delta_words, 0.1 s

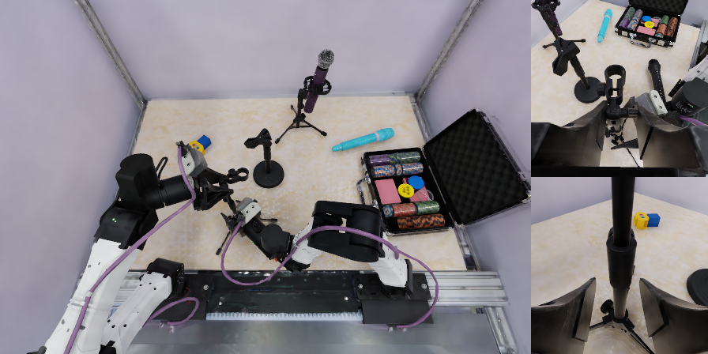R -133 769 320, -70 -3 71, 71 -2 70, 54. L -119 582 307, 87 23 42, 44 -2 -90, 38. Camera 862, -3 87 49, 100 4 0

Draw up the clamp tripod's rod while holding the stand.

R left 2 up 28 tipaway 1 tipleft 4 open 6 L left 9 down 5 away 11 tipaway 1 ccw 4 tipleft 2 close 12
